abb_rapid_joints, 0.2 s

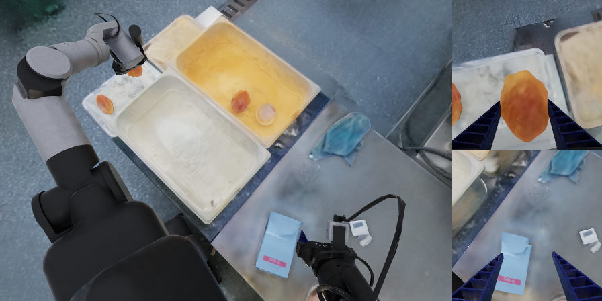R joints -59 -78 35 -124 -88 70 -80, 394 -150 244, 35 42 -84, 77 -64 0, 75. L joints -2 102 -32 -74 85 50 6, 218 734 106, -1 47 -88, 100 1 -1, 66. Camera 202 19 958, 16 24 -96, 83 -55 0
T_ROB_R: MoveAbsJ [-59.5,-78.4,35.3,-123.7,-87.9,69.8,-79.8], vmax, fine, tool0;
T_ROB_R: g_MoveTo 74.6;
T_ROB_L: MoveAbsJ [-2.0,101.6,-32.3,-73.8,84.7,50.2,6.1], vmax, fine, tool0;
T_ROB_L: g_MoveTo 65.9;

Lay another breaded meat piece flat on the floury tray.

T_ROB_R: g_MoveTo 74.9;
T_ROB_L: MoveAbsJ [-8.5,90.3,-33.3,-63.1,77.3,54.5,2.7], vmax, fine, tool0;
T_ROB_L: g_MoveTo 62.9;
